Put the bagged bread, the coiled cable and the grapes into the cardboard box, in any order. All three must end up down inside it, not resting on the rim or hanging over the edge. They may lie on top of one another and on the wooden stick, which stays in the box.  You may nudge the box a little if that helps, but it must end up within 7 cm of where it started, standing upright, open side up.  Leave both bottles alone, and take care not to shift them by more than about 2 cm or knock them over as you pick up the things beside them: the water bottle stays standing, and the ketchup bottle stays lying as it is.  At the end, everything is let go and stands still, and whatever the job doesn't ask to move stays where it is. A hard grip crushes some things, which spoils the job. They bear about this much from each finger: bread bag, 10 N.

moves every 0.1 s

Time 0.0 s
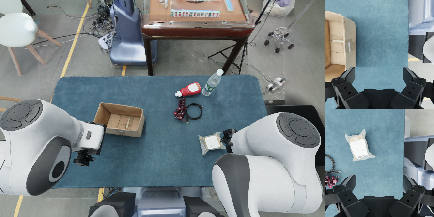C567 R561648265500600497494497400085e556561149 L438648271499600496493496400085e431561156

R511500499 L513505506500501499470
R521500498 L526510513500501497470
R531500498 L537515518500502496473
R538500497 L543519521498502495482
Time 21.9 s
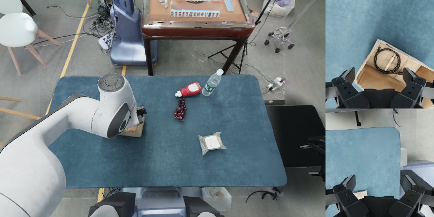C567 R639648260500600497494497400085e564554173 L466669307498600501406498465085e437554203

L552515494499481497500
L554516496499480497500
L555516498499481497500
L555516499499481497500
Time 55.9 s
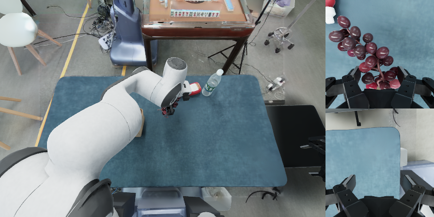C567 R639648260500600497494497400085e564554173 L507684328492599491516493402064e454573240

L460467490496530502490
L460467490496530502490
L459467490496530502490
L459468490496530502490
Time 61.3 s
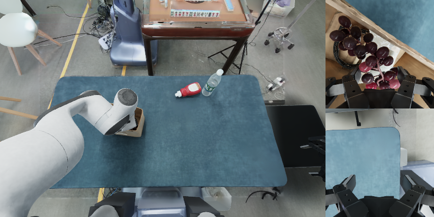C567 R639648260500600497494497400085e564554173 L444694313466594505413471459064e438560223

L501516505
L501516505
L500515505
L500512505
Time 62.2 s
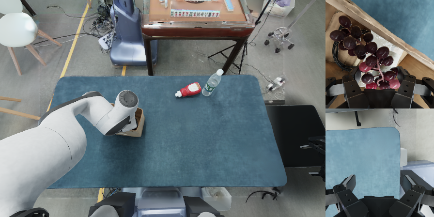C567 R639648260500600497494497400085e564554173 L444696313466594505414471459064e438561225

L500507504
L500507504
L500507503
L500506502
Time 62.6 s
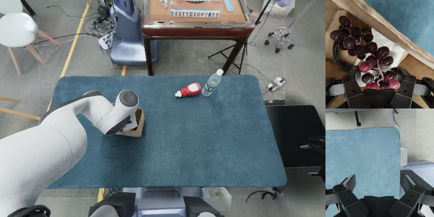C567 R639648260500600497494497400085e564554173 L444697314466594505414472457064e438561226

L499506501
L499506501
L499506501
L499506500
L499506500
L499506500
L499506500
L499506500
L499506500
L499505500499500500521
L499505500499500500521
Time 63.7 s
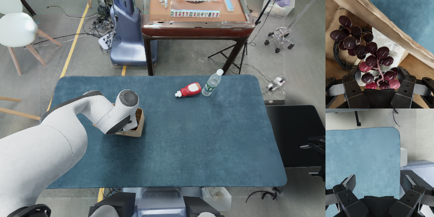C567 R639648260500600497494497400085e564554173 L444697314466594505414472457067e438561226

L499502500499500500521
L499498500499500500515
L509471500500500500507
L518445500
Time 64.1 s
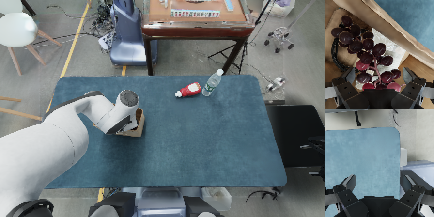C567 R639648260500600497494497400085e564554173 L444697315466594504415471457085e438561226

L523422497500500494500
L519431493499501493500
L516425489498501488500
L511429486496501485500
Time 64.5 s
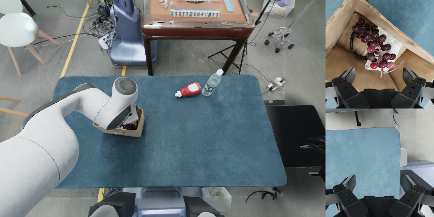C567 R639648260500600497494497400085e564554173 L449679317473596505413478455085e438557216

L511427486496501483500
L507445487497501487500
L505463488498502492500
L505481487497502495500
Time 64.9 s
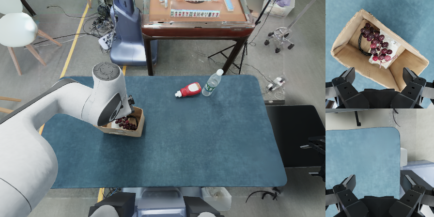C567 R639648260500600497494497400085e564554173 L450666316483598504412487454085e436555207

L506491487497502497500
L506493488497502497500
L506493489497502497500
L505492490498502498500
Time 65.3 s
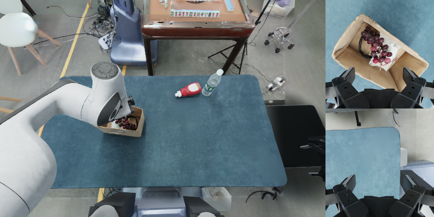C567 R639648260500600497494497400085e564554173 L451665315485599502412488455085e436555207

L504492493
L503494495
L501497497
L500500498
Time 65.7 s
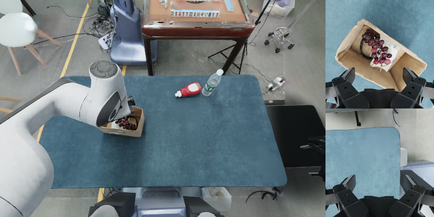C567 R639648260500600497494497400085e564554173 L452663314486599502411488456085e436554205

L499502499
L499503499
L499502500
hold
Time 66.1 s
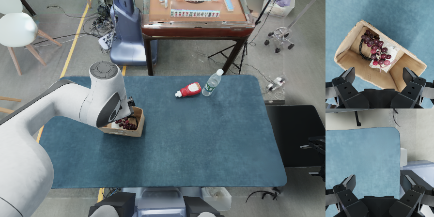C567 R639648260500600497494497400085e564554173 L452663313486599501411488456085e436554204

hold
hold
hold
hold
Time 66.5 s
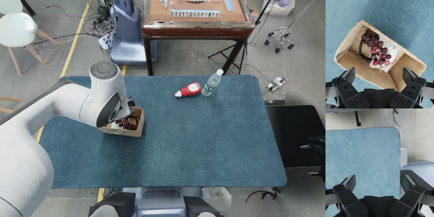C567 R639648260500600497494497400085e564554173 L452663313486599501411488456085e436554204

hold
hold
hold
hold
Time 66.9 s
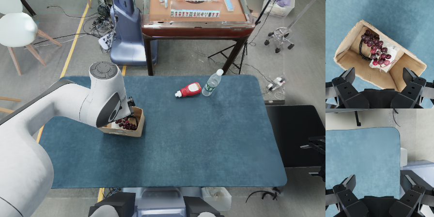C567 R639648260500600497494497400085e564554173 L452663313486599501411488456085e436554204

hold
hold
hold
hold
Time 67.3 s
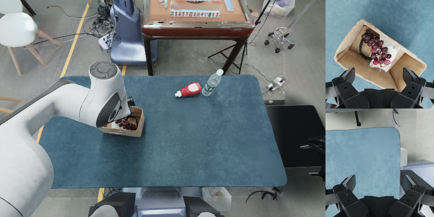C567 R639648260500600497494497400085e564554173 L452663313486599502411488456085e436554204

done
